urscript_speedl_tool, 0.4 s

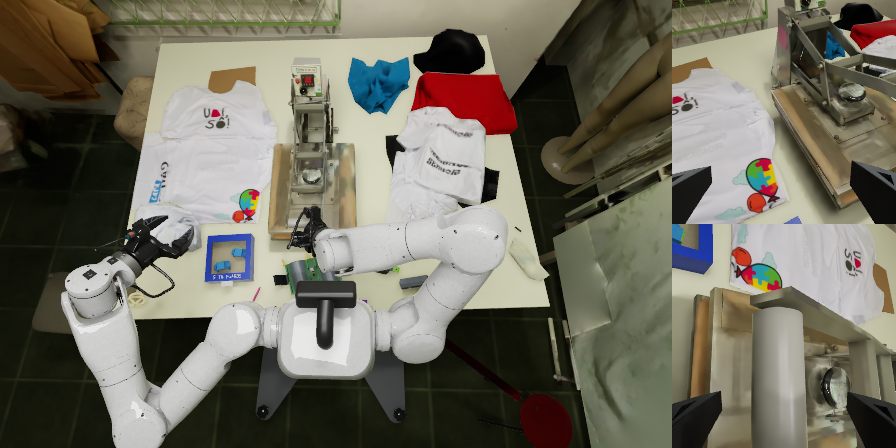R -99 964 325, -41 72 55, 2 -60 80, 69. L -442 853 285, 32 55 77, 92 2 -40, 90. Camera 1343, -1 95 32, 100 1 0

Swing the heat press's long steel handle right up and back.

speedl(in_tool([-0.001, -0.004, 0.035, -0.12, -0.01, -0.05]), a=5) # right
rq_move(82) # right
speedl(in_tool([0.000, 0.000, 0.000, 0.00, 0.00, 0.00]), a=5) # left
rq_move(0) # left
